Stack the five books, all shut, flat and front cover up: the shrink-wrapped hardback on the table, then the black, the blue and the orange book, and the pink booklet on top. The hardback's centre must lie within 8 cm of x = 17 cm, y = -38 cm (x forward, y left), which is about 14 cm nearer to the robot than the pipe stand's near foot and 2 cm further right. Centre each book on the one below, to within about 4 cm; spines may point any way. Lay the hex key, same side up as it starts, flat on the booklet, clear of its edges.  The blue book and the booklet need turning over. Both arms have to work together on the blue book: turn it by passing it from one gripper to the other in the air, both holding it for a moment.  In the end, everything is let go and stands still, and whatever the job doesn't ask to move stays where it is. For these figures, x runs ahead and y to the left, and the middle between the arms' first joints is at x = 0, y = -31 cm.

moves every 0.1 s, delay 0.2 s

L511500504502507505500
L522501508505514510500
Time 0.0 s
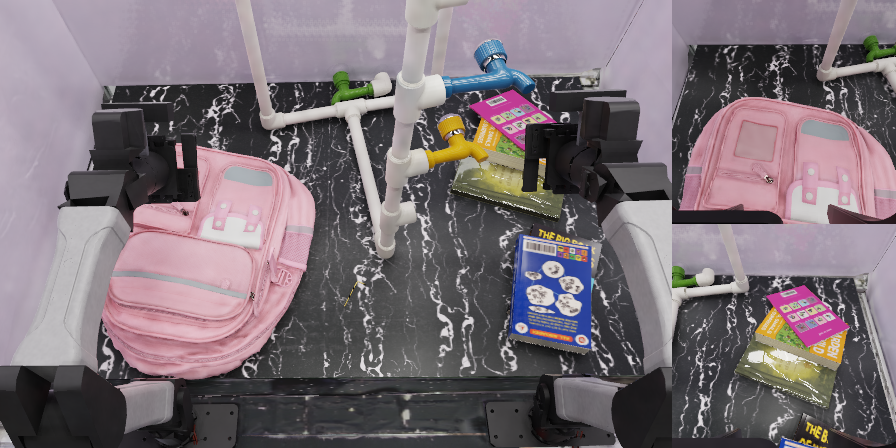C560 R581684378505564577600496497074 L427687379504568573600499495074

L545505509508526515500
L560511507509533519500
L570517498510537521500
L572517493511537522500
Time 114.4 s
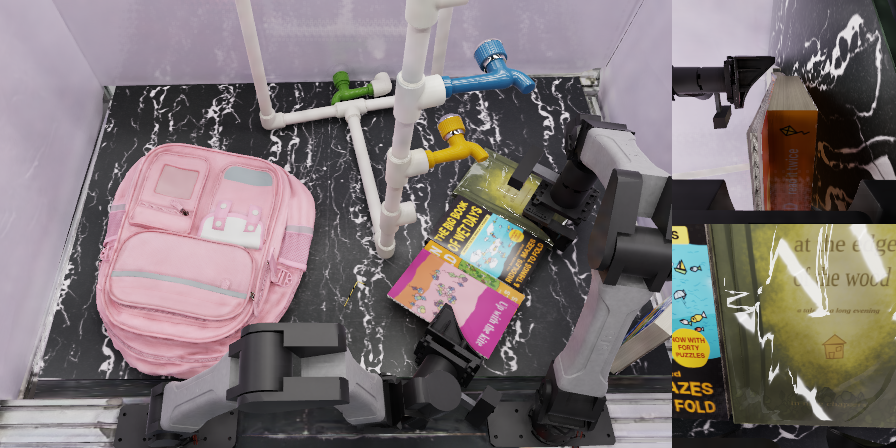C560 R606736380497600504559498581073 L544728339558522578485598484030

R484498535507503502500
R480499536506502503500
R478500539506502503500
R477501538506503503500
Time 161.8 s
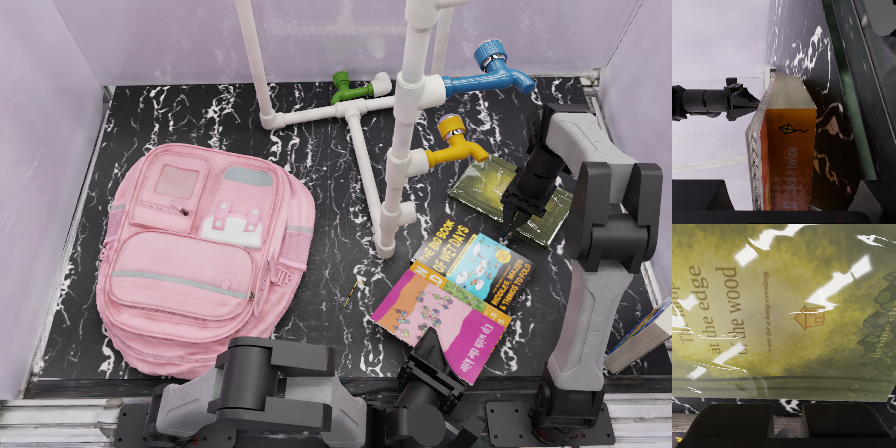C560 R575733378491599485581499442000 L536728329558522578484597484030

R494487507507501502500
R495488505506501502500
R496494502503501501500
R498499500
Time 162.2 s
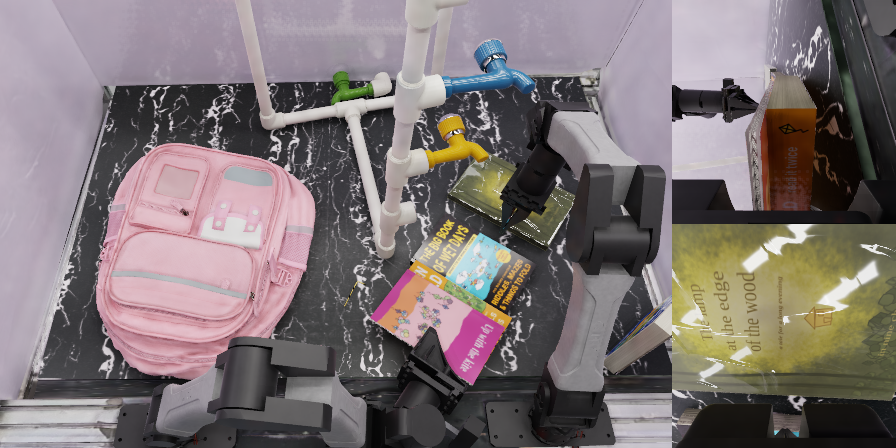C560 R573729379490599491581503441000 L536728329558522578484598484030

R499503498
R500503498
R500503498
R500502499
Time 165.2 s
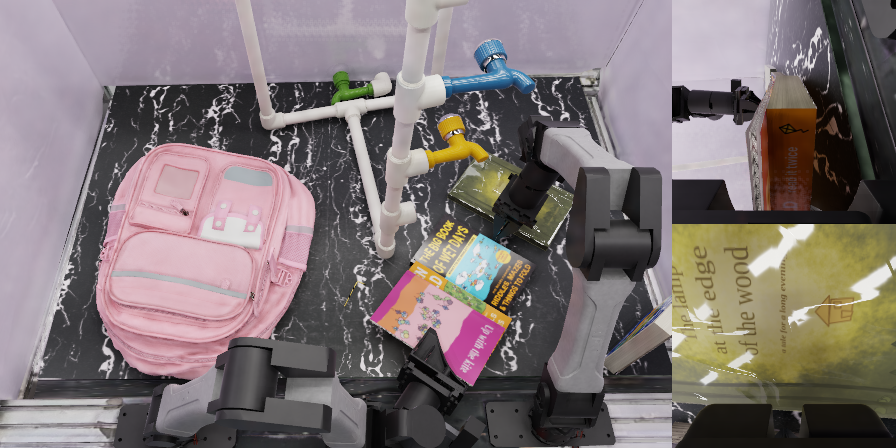C560 R571737376489599493581504441000 L536728328558522578485598484030

R493494487494500503500
R494494487494500503500
R494494487494500503500
R494494487494500503500
R494494487494500503500
R494494487494500503500
R494494487494500503500
R494494487494500503500
R494494487494500503500
R494494487494500503500
R489492474488499505500 L501500503
R485489461482499507500 L503499504
R482485457480499509500 L504498506
R479482452478499510500 L505497508
R479477453478499510500 L505497507
R479473453479500510500 L505497507
R478469453479500510500 L505497507
R478467453479500510500 L505497507
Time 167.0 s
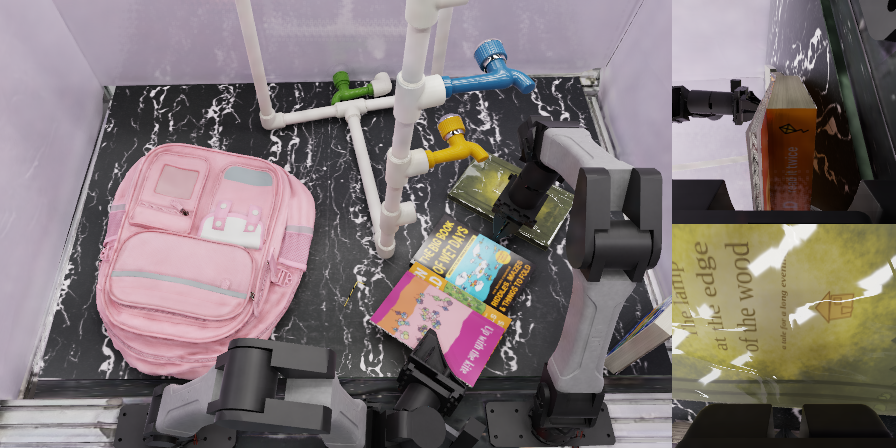C560 R571736376489599493581505441000 L536728328558522578485598484030

R478467453479500510500 L505497507
R478469453479499509500 L505497507
R478471453480499508500 L506497508
R478472453480499508500 L506497509
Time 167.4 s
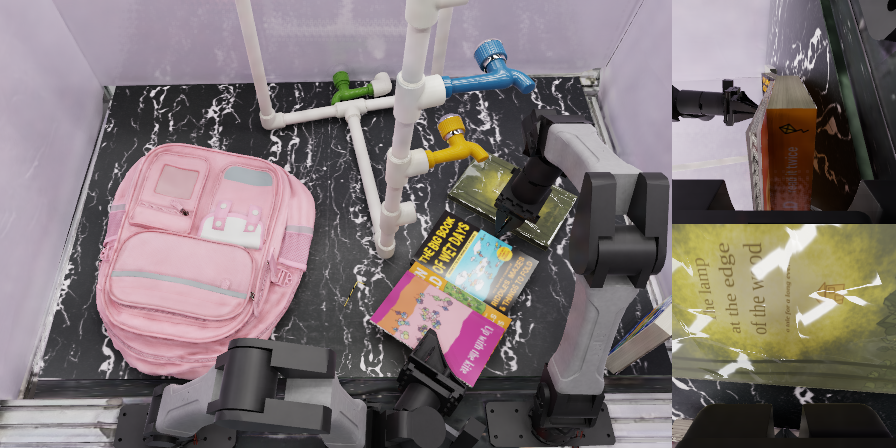C560 R571731376489599496581506441000 L536728328558522578484598484030

R481477456480499508500 L509497511500501501490
R483482459479499507500 L511498513
R488488465479499507500 L516498519
R492491471479499507500 L521498526
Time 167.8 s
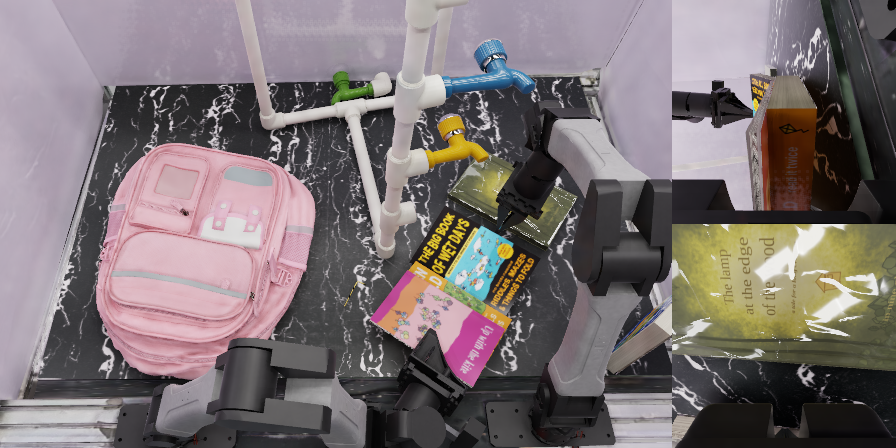C560 R570725375489599497581507442000 L536728328558522578484598485030

R496495477480499507500 L524499530
R499501479479499506500 L525501531
R501509480478499506500 L524504530
R503513481478499505500 L523506530
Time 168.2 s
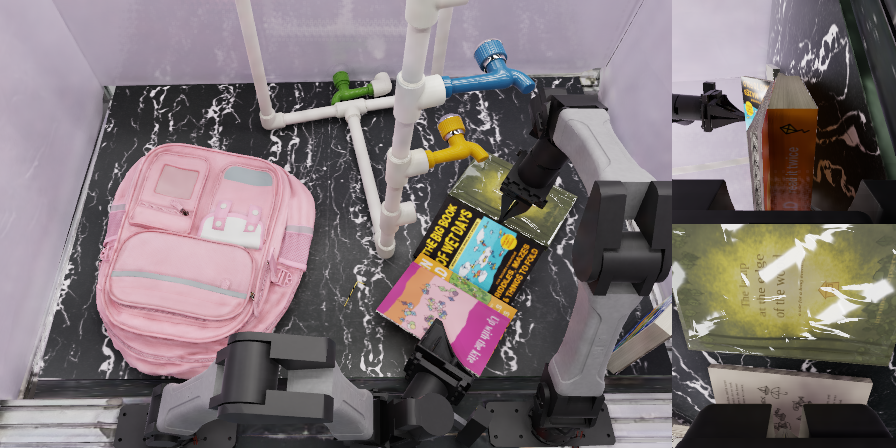C560 R571720379489599500581509442000 L540726333557522579484597484030

R504514483479499505500 L522507530
R504514484480498504500 L521508530
R503519483481498503500 L517509525
R500500500500500500500 L500500500500500500490
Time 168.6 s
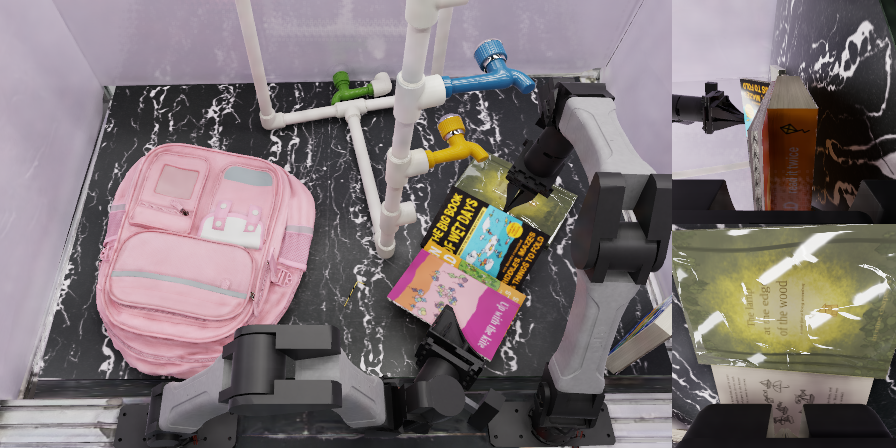C560 R573719383486599497580509441000 L544725338557522579484598485030

R500500500500500500500 L500500500
R498499495 L496503494
R501503499 L497503495
R504507504 L497503495
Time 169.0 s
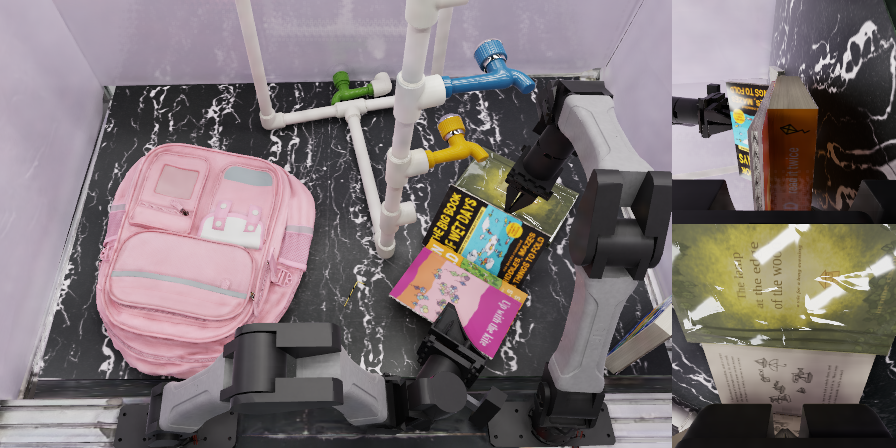C560 R571717378482598489581508441000 L545725338557522579483597485030

R507510507501500497500 L497503496
R508512509502500496500 L497502496
R509513511503500495500 L497502496
R510514512503500495500 L497502496
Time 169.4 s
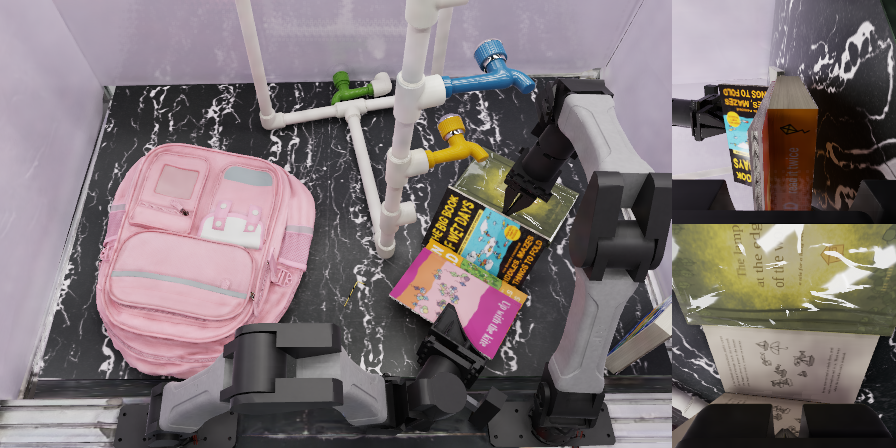C560 R569715376479597486580509441000 L545725338557522579483597485030

R510515512504500495500 L497502496
R511515513504500495500 L497502496
R511516514504500494500 L497502497
R512516515504500494500 L497502498
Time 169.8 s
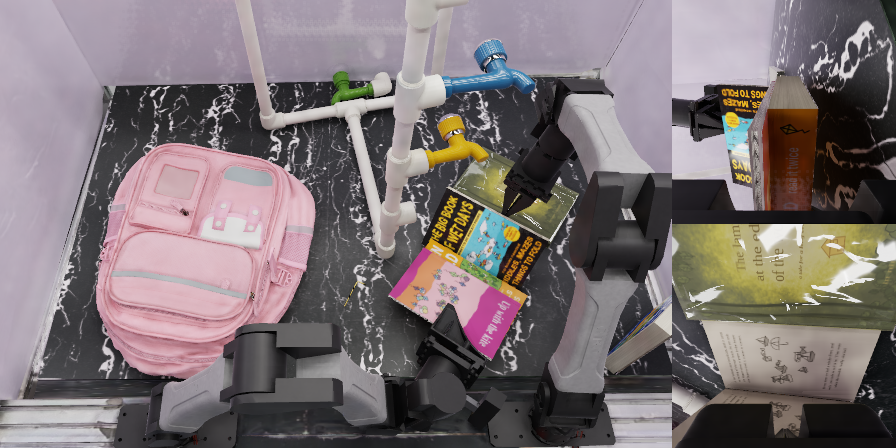C560 R569715375478596485580509441000 L545725338557522579484597485030

R512516515505500494500 L498502499
R511516515505500494500 L498501499
R510515514504500495500 L498501499
R507511511502500497500 L498501500
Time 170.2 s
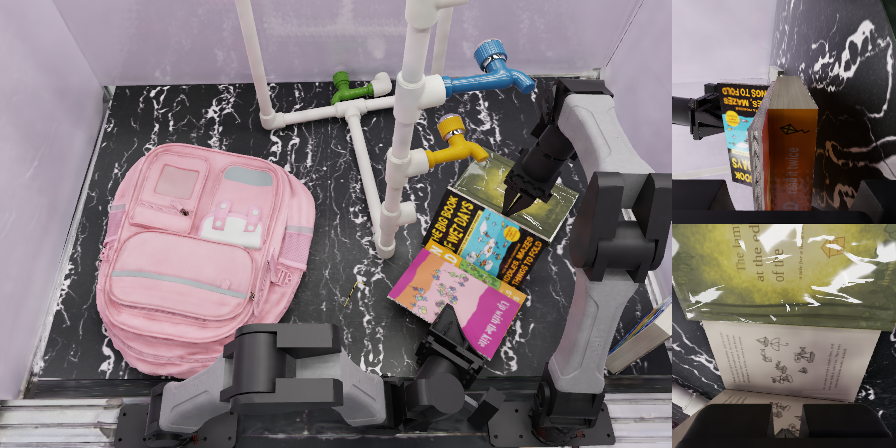C560 R570716376480597487580508441000 L544725338557522579484598485030

R504506506 L499502500
L499502502
R498495498 L500502501
R498494497 L500502501
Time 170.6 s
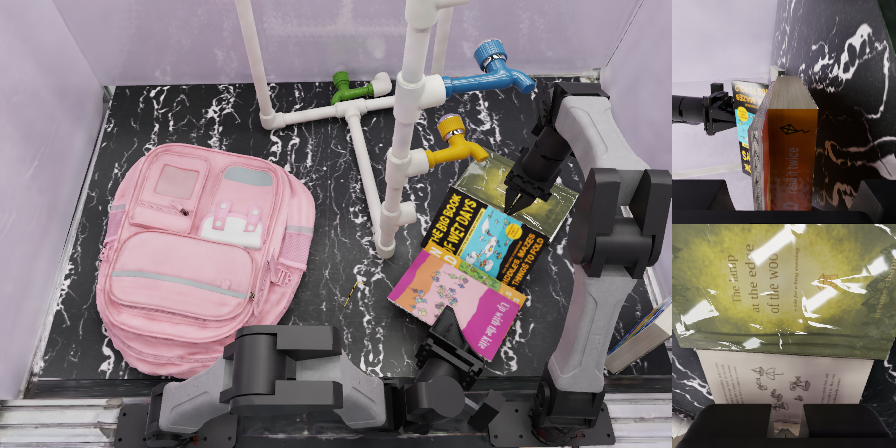C560 R572720379485598489581506442000 L544725337557521579485598485030

R498494497 L500502501
R500498501 L500502501
R501503504501500502500
R503509508
R505514510
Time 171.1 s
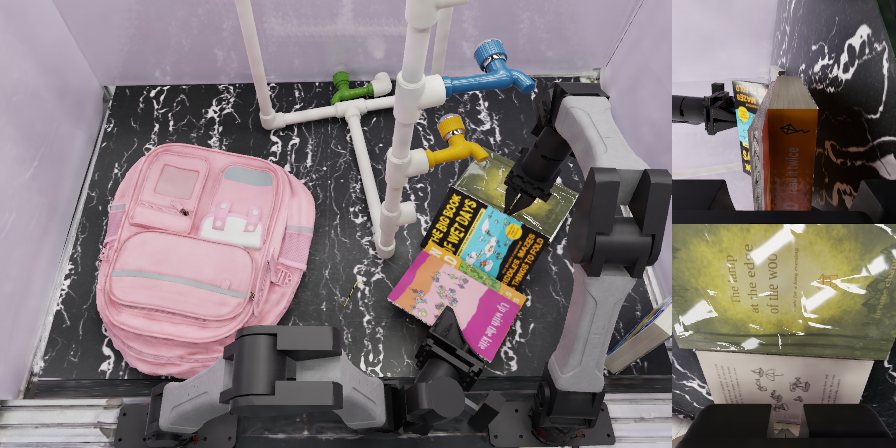C560 R572720379485598488581506441000 L544725337557521579485598485030

R507520513
R508524515
R507525514
R507525512
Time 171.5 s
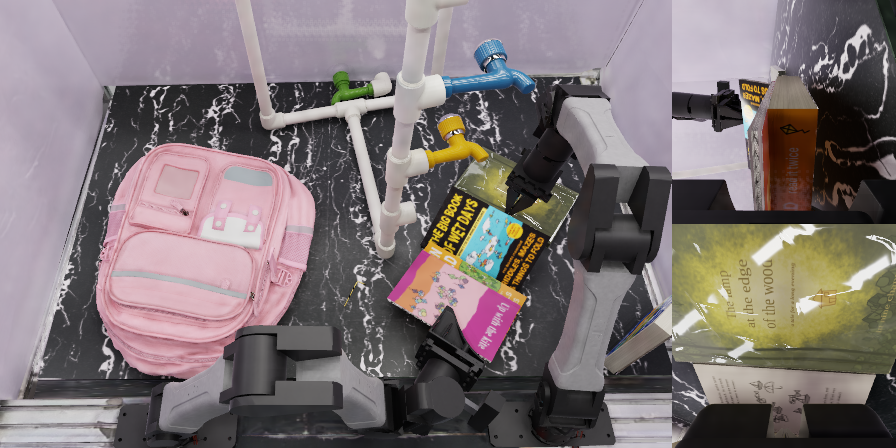C560 R574725382484598489580506440000 L544725337557521579485598485030

R506522509
R505519507
R505513507501499500500
R507509507 L499501501
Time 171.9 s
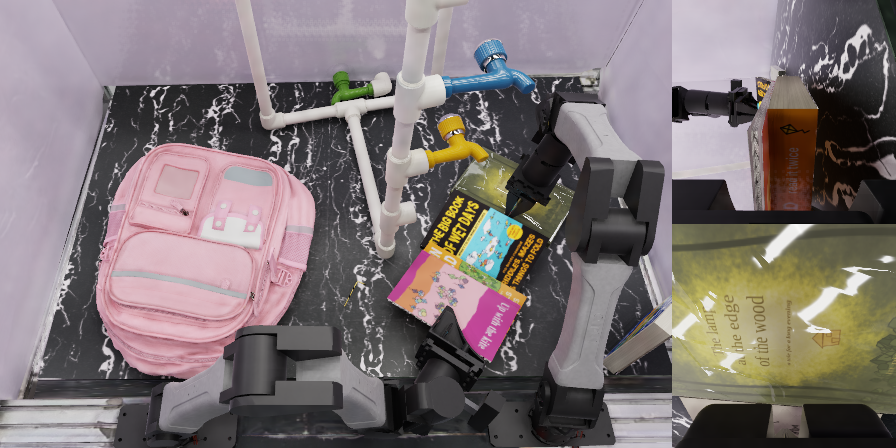C560 R576732384484598488580506441000 L544725337557521579485598485030

R509505515502499500500 L494500495
R510501523505499500500 L489498488
R506492524515500501500 L487501483
R503485522524502503500 L487500479
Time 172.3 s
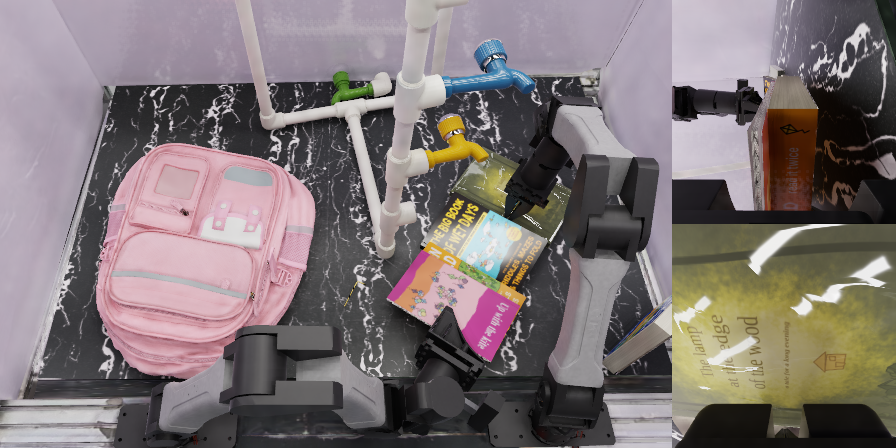C560 R577735386483597485581505442000 L543727337557522579483597485030

R494485508524502502500 L492501482
R485484498520502500500 L495505486
R477484491516501500500 L498503492
R470486487513501500500 L498503494
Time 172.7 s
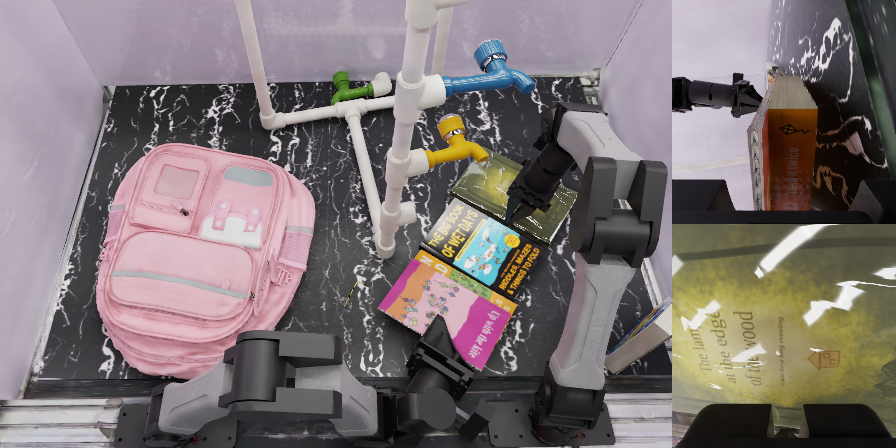C560 R576735382481598494580512441000 L540728334557521580485598485030

R474492487508500501500 L497503496
R476498486503500503500 L499502497
R479500485499499505500 L501502499
R481500484497499505500 L501502499
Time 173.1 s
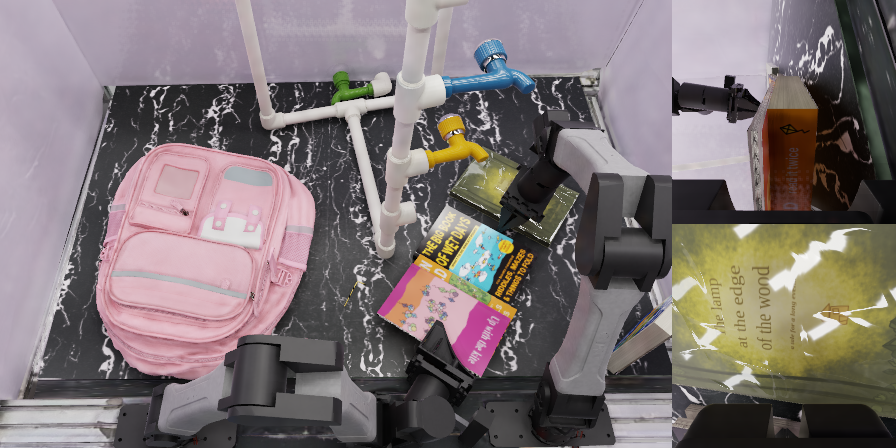C560 R573735381486599507580515442000 L540728332556521580485598485030

R482496484496499505500 L501502499
R483498483496499505500 L501502499
R485501482495499504500 L501502499
R487503481494498502500 L501502499
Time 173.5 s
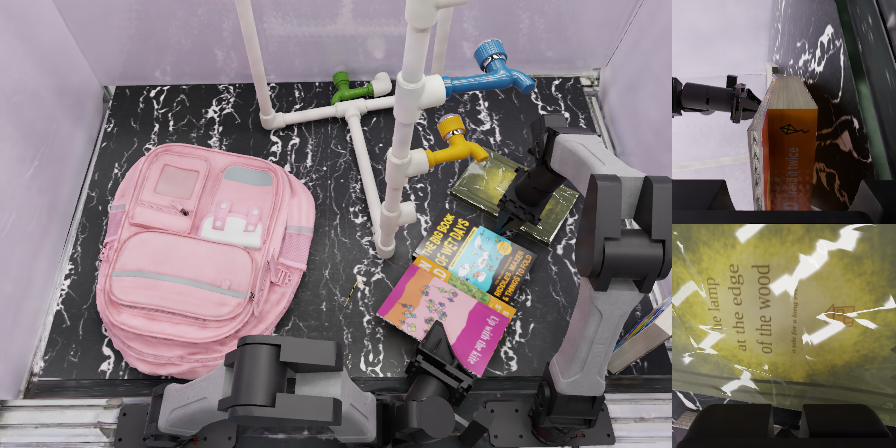C560 R572736381486599508580516442000 L539728332556521580485598485030

R487505478492498502500 L501502499
R488507474490498502500
R484506469489498503500 L501502499
R480505463487499504500 L501502499
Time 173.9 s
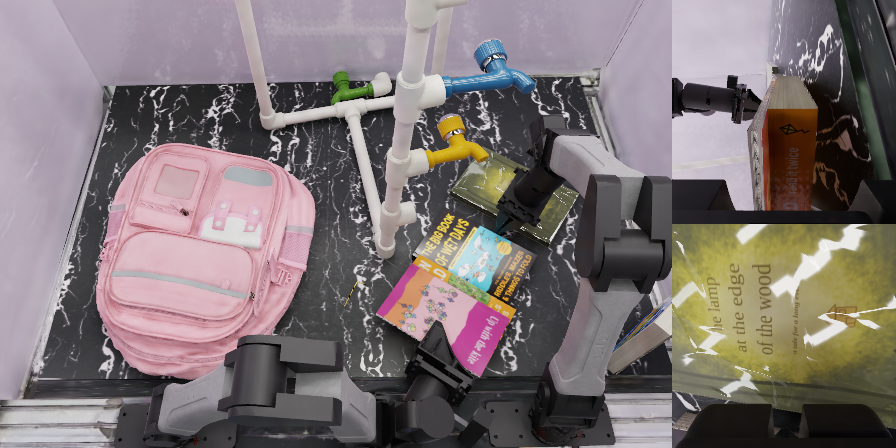C560 R572737381486599509580516442000 L539728332556521580485598485030

R476505458487499504500
R473505453486498504500
R471505449485498505500
R468505444483497506500
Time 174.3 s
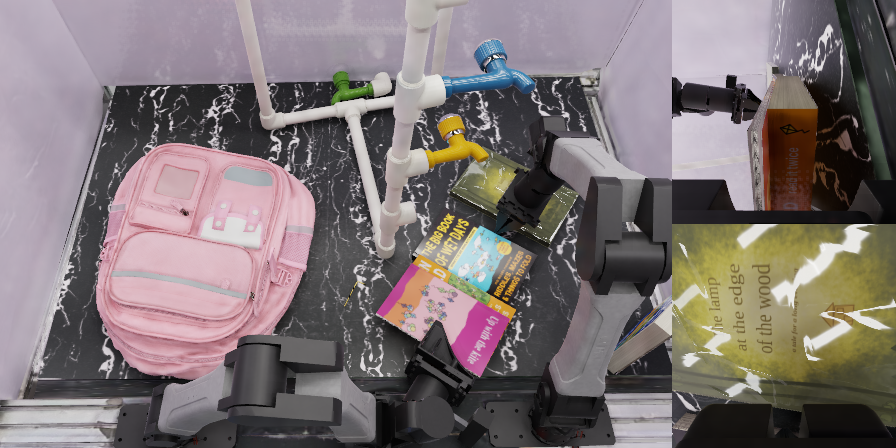C560 R572737381488599512580516442000 L539728332556521580485598485030

R467504443481497508500
R466504442480496509500
R467502447480496510500
R468500452482497511500
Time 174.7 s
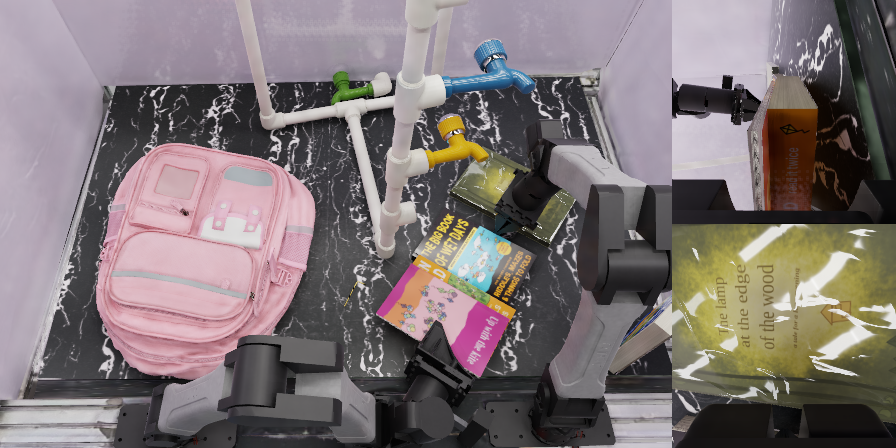C560 R572737381492598517580517443000 L539728332556520580485598485030

R468494454482497512500
R467489456482497513500
R470480457483494513500
R472471459483491513500
R474472461486474514523
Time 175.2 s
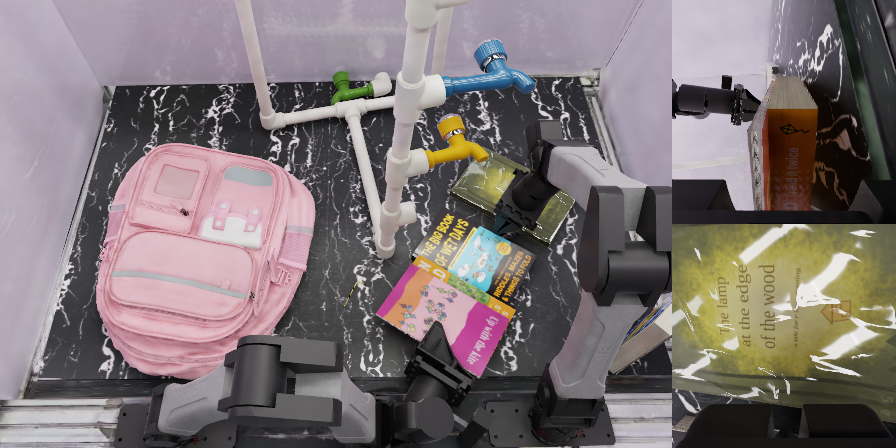C560 R572736381492598517580516443000 L539728332556520580485598485030

R476477463490459515523
R479485466493450515540
R478491471495448518523 L502501500
R479494473496447518533 L503501500
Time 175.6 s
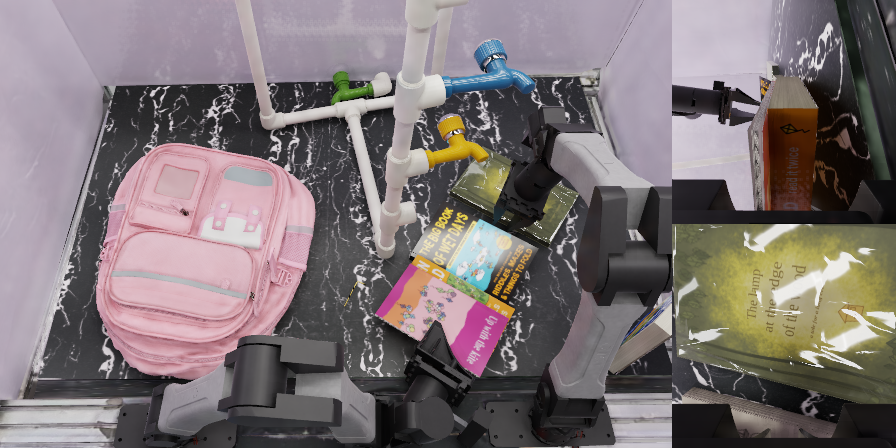C560 R573730380489598514593516466031 L539728332556520580485598485030

R477494473497447519519 L503501500
R478495471496446519520 L503501500499503502490
R477497469495446519509 L503501499499503502490
R480499465494446516509 L503501499499503502490
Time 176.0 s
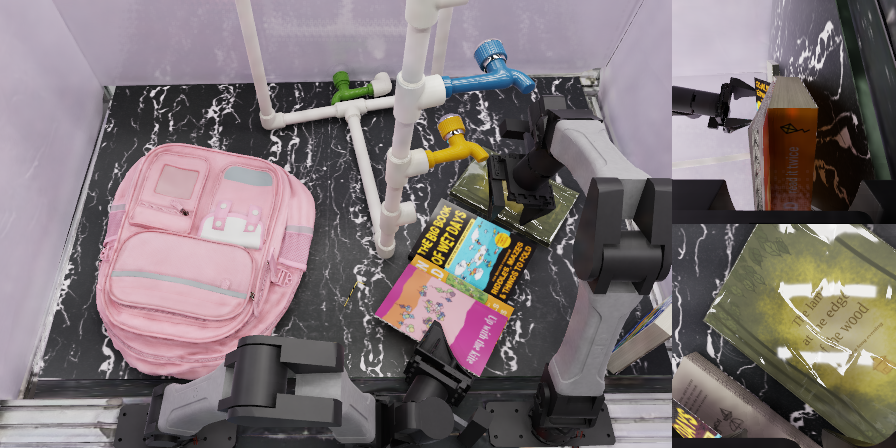C560 R575728384479597515597519513065 L539728332555520581486598485030

R481501461493446514500 L503501499
R484501458492447512500 L503501499
R487502456490449511500 L503501500
R489503455487460509500 L503501500
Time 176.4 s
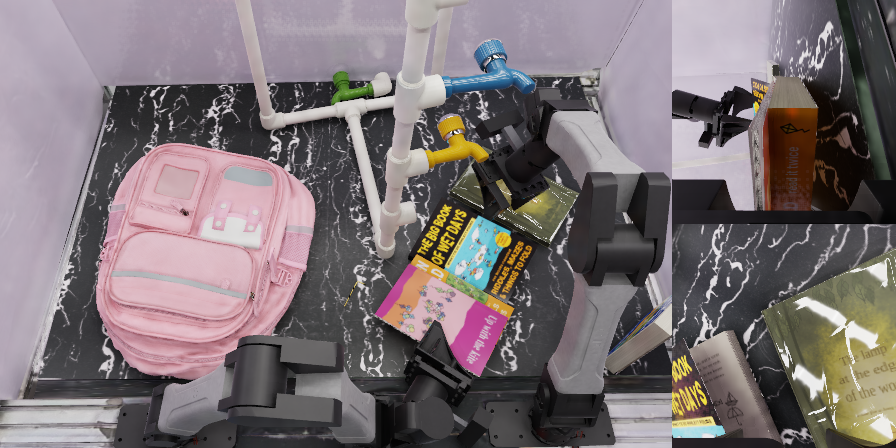C560 R573728388466593513577520561071 L539728332556520581486598485030

R490503457485472507500 L502501500
R490501461485483505500
R490501460484490504500
R491501460483493503500
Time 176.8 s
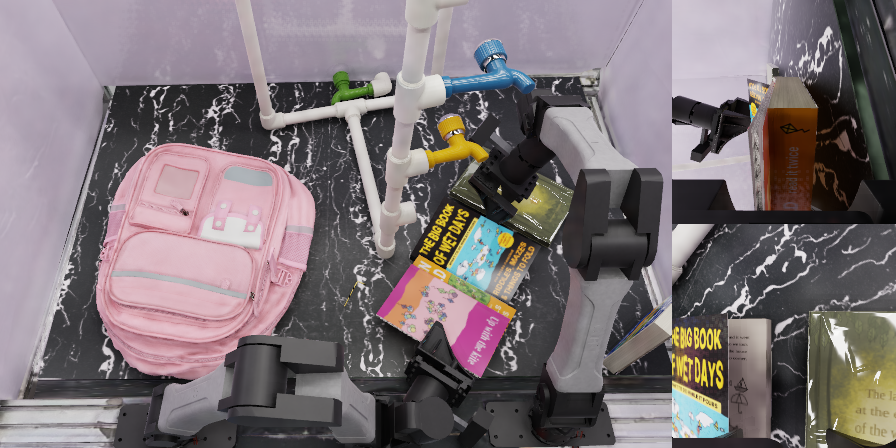C560 R572729388461592504554519582072 L539728331557520580486598485030

R491502459482495502500
R492502459482496502500
R492502459482497502500
R492502459481497502500
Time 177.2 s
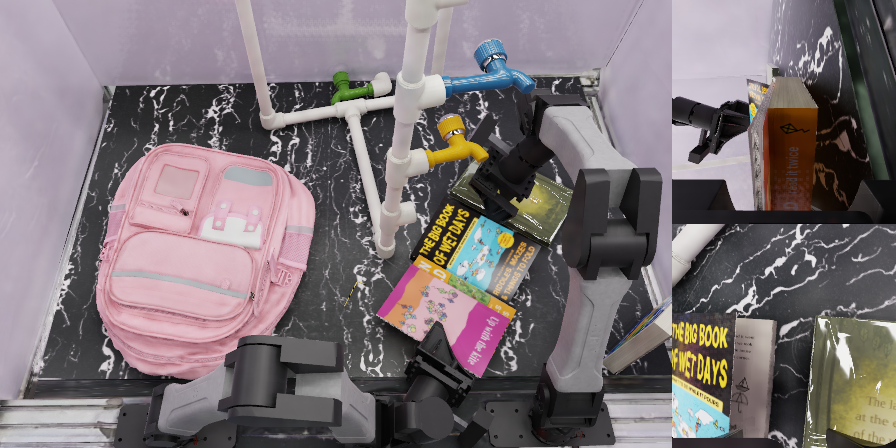C560 R572729388460592504551518584072 L539728331557520580486598485030

R492501459481498502500
R492501459481498502500
R492502459481498501500
R492502459481498501500
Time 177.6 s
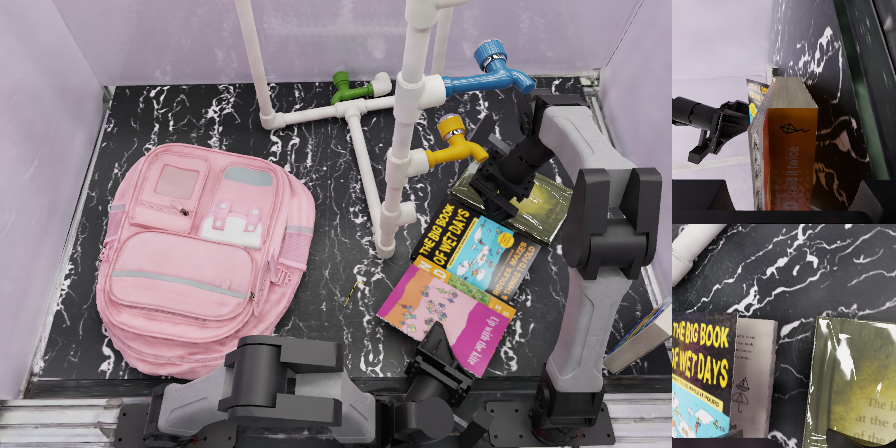C560 R572728388460592504550518585072 L539728331557520580486598485030

R492502459482498501500
R492502459482498501500
R500500500500500500500 L500500500500500500490
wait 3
R502502505504500497500
R506504512508500495500
R507507515512500492500
R508506517516500490500
R506502515517500489500
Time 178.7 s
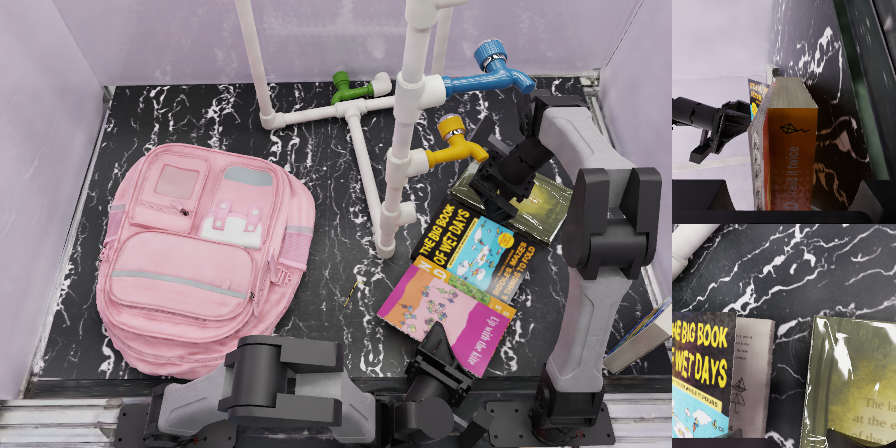C560 R573731389462592506550515585072 L540728331557520580486598485030

R504496512517501490500
R504496509514501491500
R504495507512501493500
R505494508508501496500
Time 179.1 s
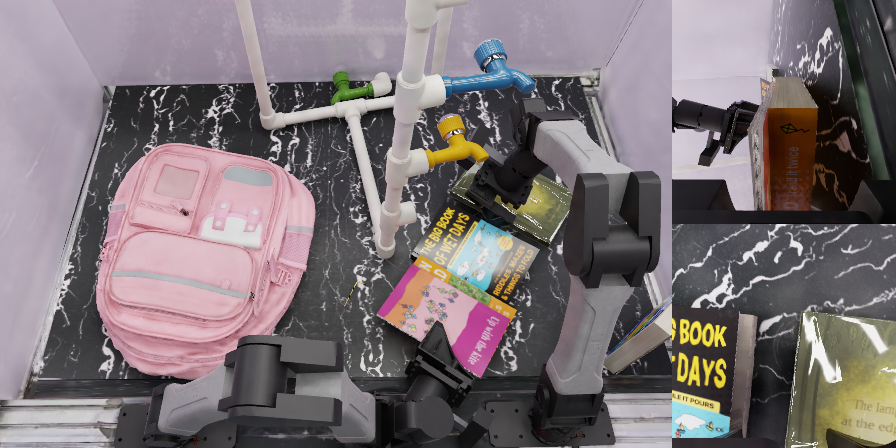C560 R574734390471594516550501587072 L540728331557520580486598485030

R507493509505500498500
R509492510503501498500
R510492512503501498500
R508493513503500498500
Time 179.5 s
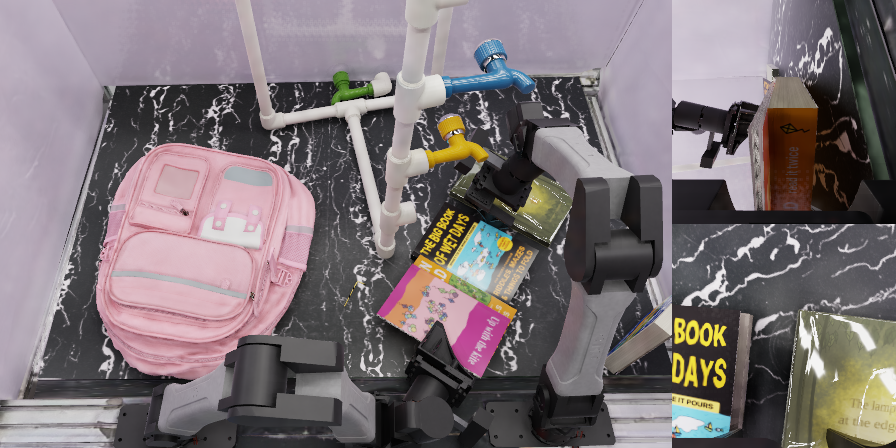C560 R575734391473594518549498587072 L540728331557520579486598485030

R509493515503501499500
R509491517504501500500
R508490517505501500500
R507491517507501500500
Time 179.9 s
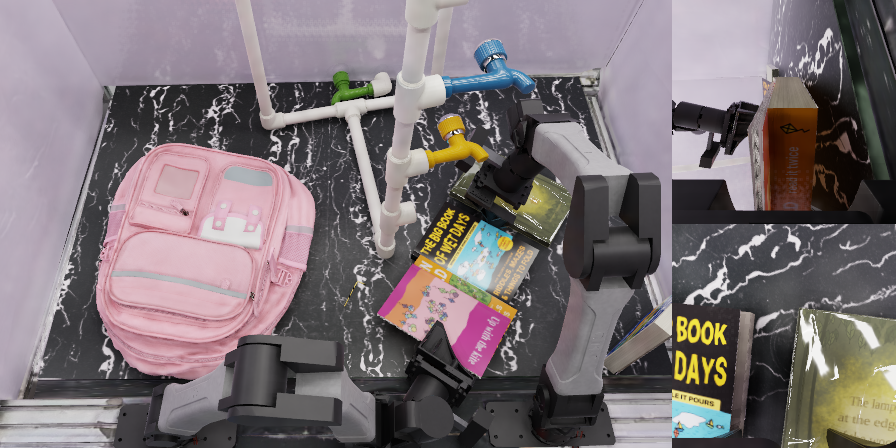C560 R575734391473595515550501587073 L540728332557521579486598485030

R505492516507500500500
R504493516507500500500
R504493517508500500500
R504493518508500500500
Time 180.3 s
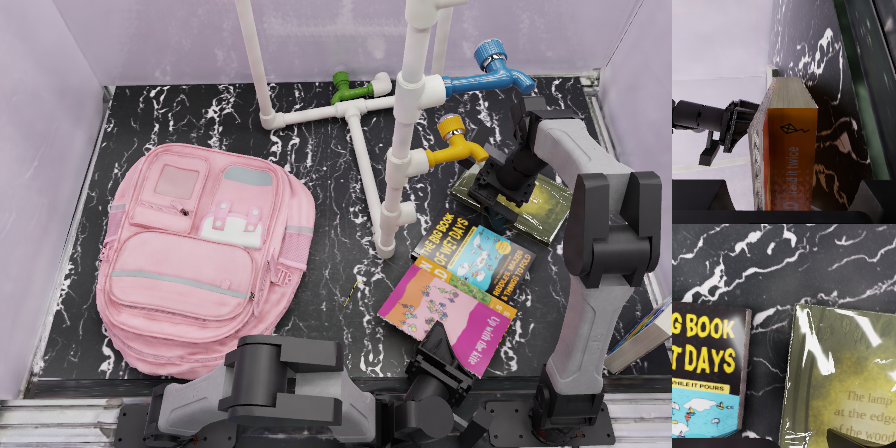C560 R576733390473595514550502587073 L540728332557521579486598485030

R503493517508500500500
R502494515507500500500
R500496511505500500500
R500497505
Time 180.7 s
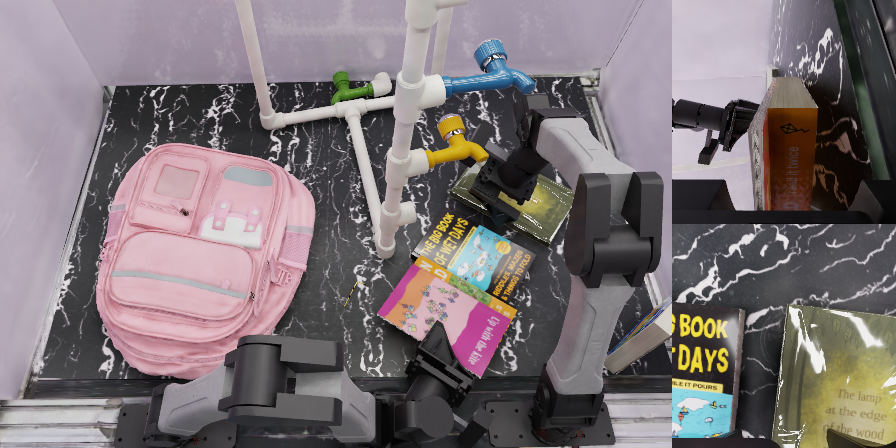C560 R577732393473595518550498587073 L540728332557521579486598485030

R500497502
R500498500
R500498499
R500498499
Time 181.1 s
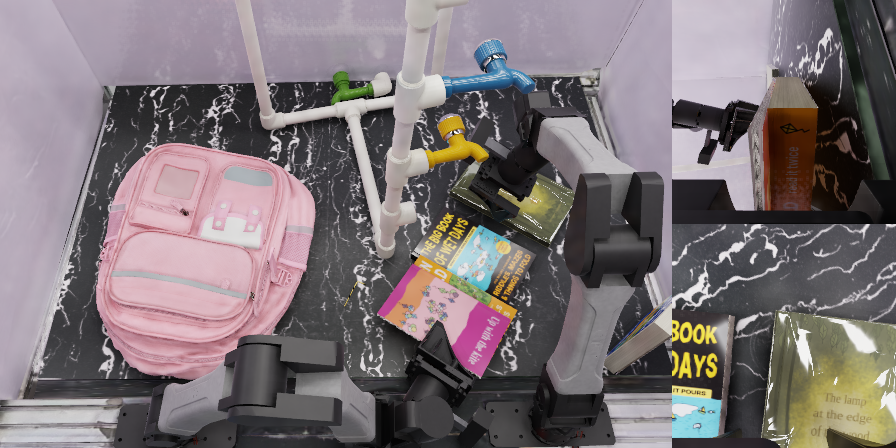C560 R577732395473594520550496587073 L540728332557521579486598485030

R500498499
R500498499
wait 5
R495490486495500501500
R490481472490500503500
R484479460483499507500
R481480454477499511500
R480488454474499513500
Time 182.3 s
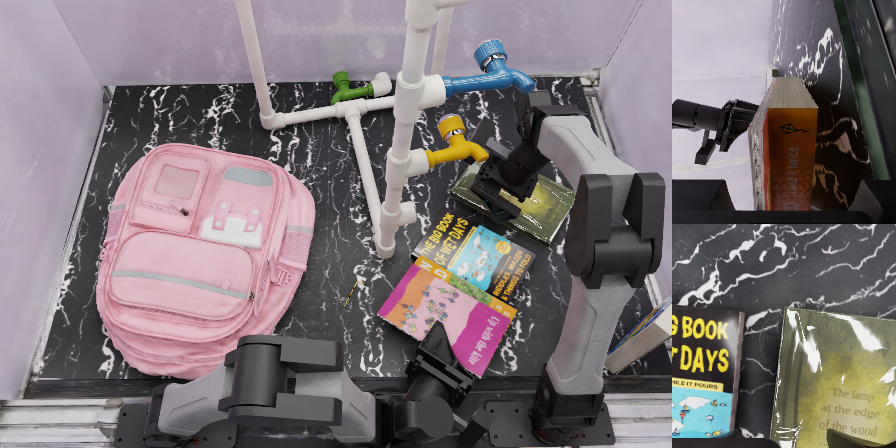C560 R576728390471595514550502587073 L540728332557521579486598485030

R480495455472499513500
R483510463476499510500
R486521471481498507500
R490528480487499504500
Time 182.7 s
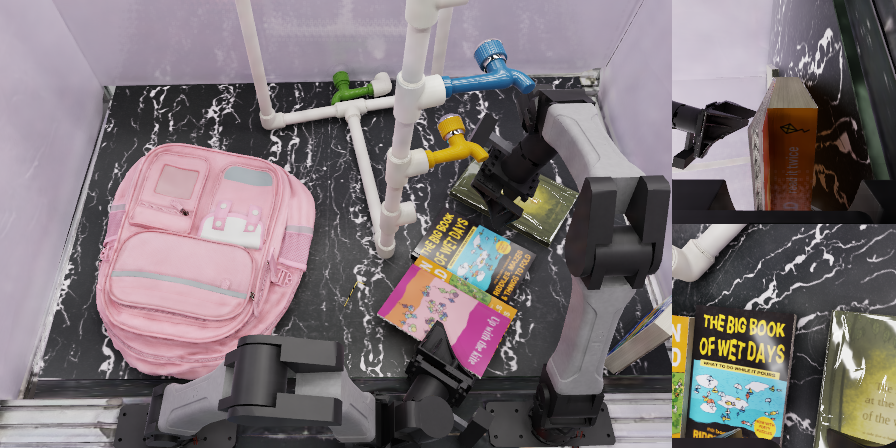C560 R571723382460592497548523585073 L540728332557521579486598485030

R492532485492499502500
R494533486493499501500
R494531488494499501500
R491524488495499501500
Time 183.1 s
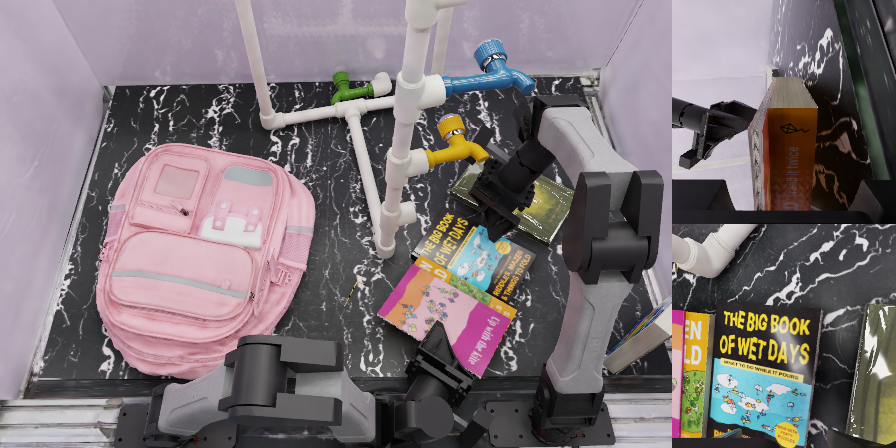C560 R570727377458590490547531583073 L540728332557521579486598485030

R489519486495500501500
R489515483493500501500
R490510482492500502500
R491506484492500502500
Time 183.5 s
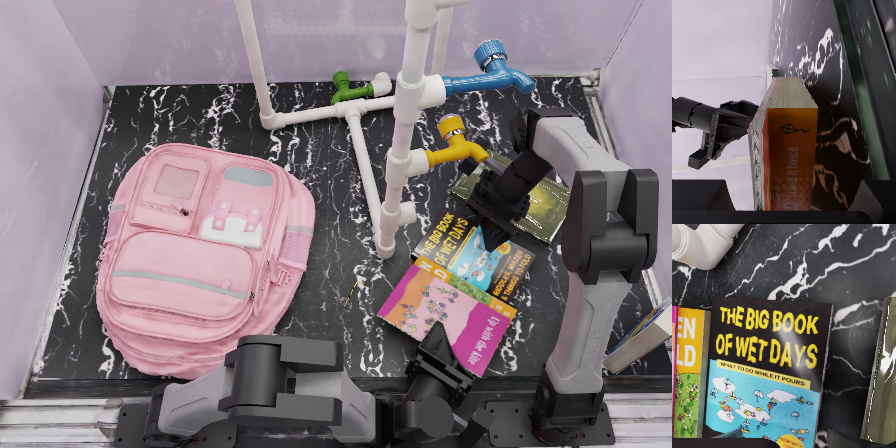C560 R568732374457590488546533582073 L540728332557521579486598485030

R492506483492501502500
R493507484492500501500
R494507485493500501500
R494507486493500501500
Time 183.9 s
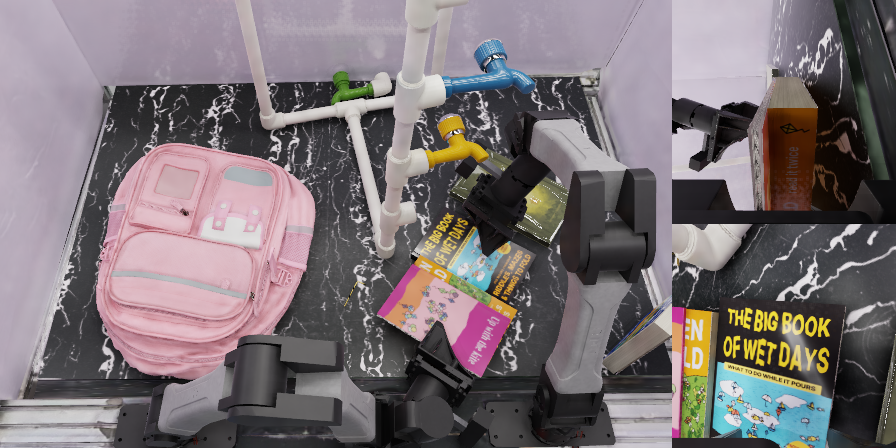C560 R567731374456589487546535582074 L540728332557521579486598485030

R494507486493500501500
R495507486493500501500
R494507486493500501500
R495506486493500500500
R495505486493500500500
R495504486493500501500
R495503487493501501500
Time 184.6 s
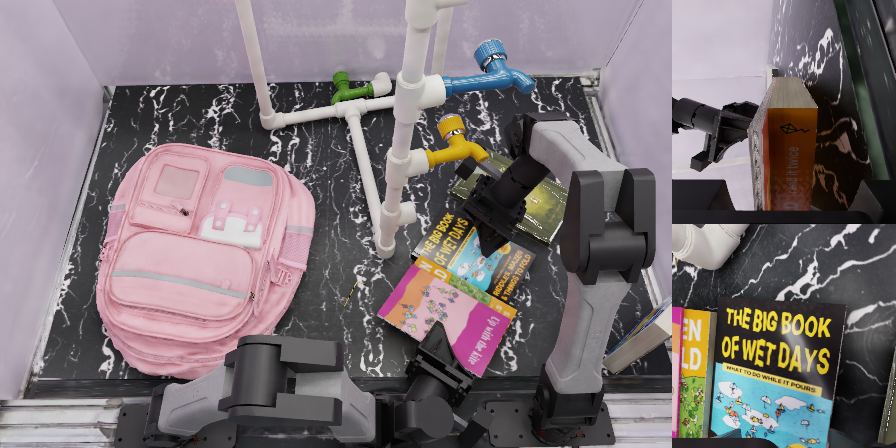C560 R567732374456589487546535582074 L540728332557521579486598485030

R495502487493501501500
R496502487493500501500
R496502487493500501500
R496502487493500501500
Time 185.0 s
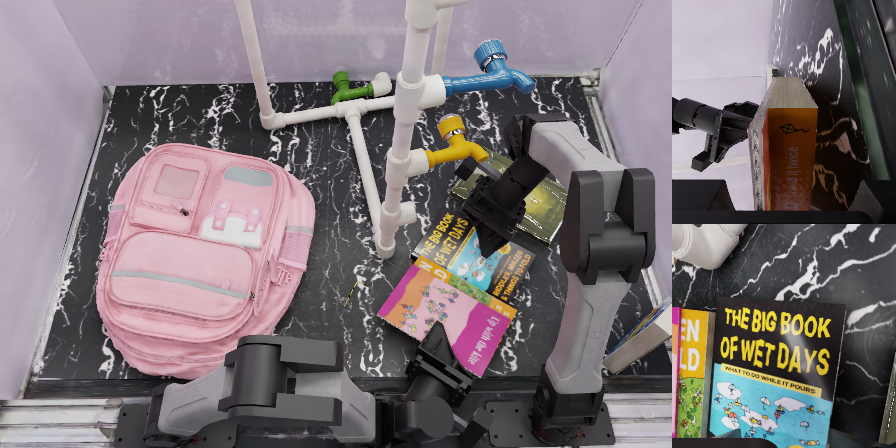C560 R567733373456589487546535582074 L540728331557521579486598485030

R496501488493501501500
R497501488494501501500
R497501489494501501500
R497501488494501501500
R497501488494501501500
R497501488494501501500
R497500488494500501500
R497500488494500501500
R497500488494501501500
R497500489494501501500
R499502496497500500500
R501503503501500498500
R502503504
R501505503
R501507502
R501509501500500500500
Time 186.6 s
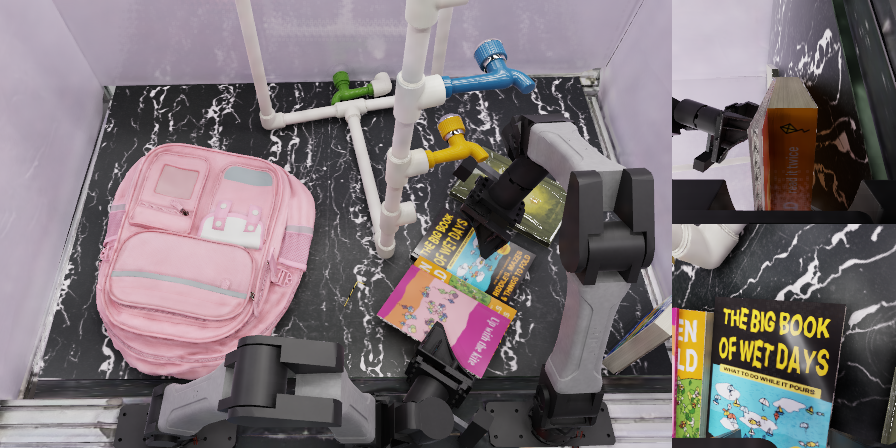C560 R567733373457589487546534582075 L540728331557521579486598485030

R500509500
R500506498498500501500
R499505496
R498502493496500501500
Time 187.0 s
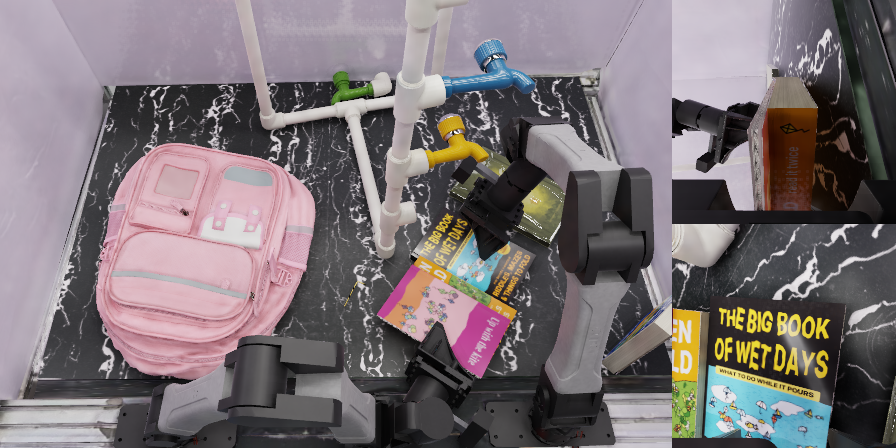C560 R567735373457590487546534582075 L540728331557521579486598485030

R497501491495500501500
R496500488494501502500
R496500488494501502500
R495499487494500502500
R495499486494500502500
R495499486494500502500
R495499486494500502500
R495499486494500502500
R495499486494500502500
R495499486494500502500
R495499486494500502500
R495499486494500502500
R495499486494500502500
R495499486494500502500
R495499486494500502500
R495499486494500502500
R495499486494500502500
R495499486494500502500
R491496478489501503500 L501500501
R488492469485502505500 L501500502
R486490468484502505500 L502500502
R485488466483502506500 L502500503
R485486467484502506500 L502500503
R485484468485502506500 L502500503
R485481468486502505500 L502500503
R485478468487502504500 L502500503
R485474468488502504500 L502500503
R485470468489502503500 L502500503
R485467469491502503500 L502500504
R485464469493502502500 L502500503
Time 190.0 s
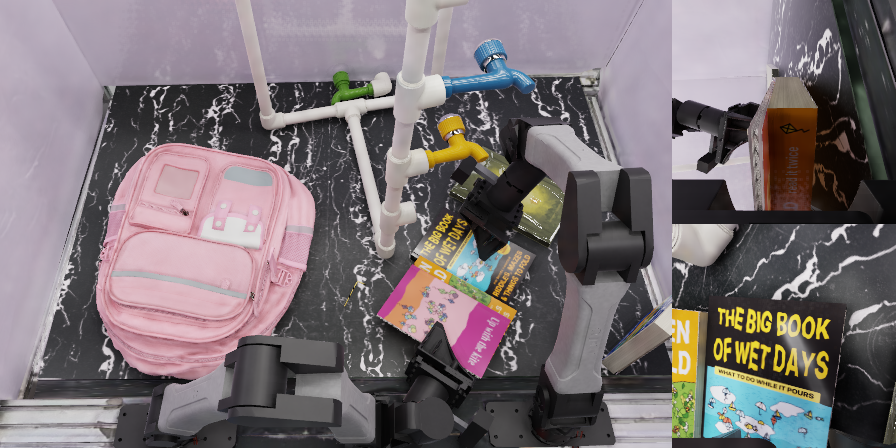C560 R567735373458590487546533582075 L540728331557521579486598485030

R485463469495502502500 L503500504
R484464468495502502500 L503500504
R485469469494502503500 L505500506
R486474470492502504500 L507500508
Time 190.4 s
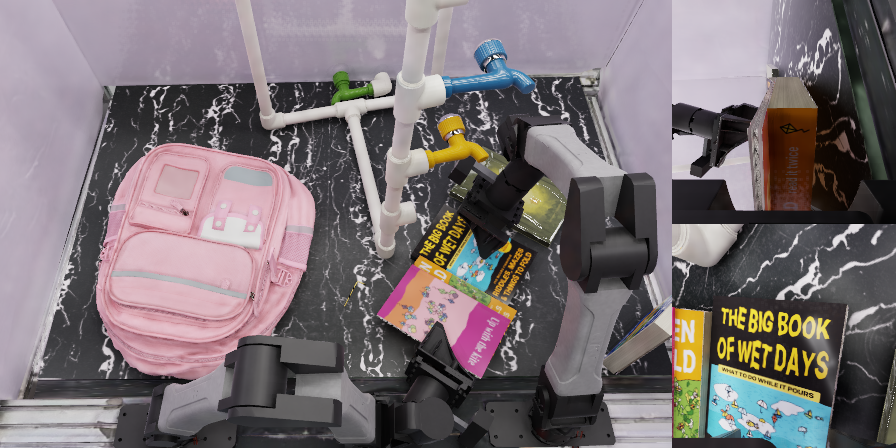C560 R567731373462592493547526584075 L540728331557520580485598485030

R489478474491502505500 L511501513500501500490
R492481478490502505500 L515501518
R496481484491502504500 L518501523
R498481488491502505500 L521501527
